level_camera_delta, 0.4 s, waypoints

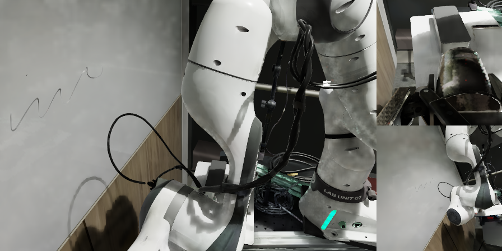R 42 595 498, 35 49 80, 93 -6 -37, 66. Camera 683, 0 55 84, 100 0 0

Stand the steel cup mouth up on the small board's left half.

R502471501462500513460
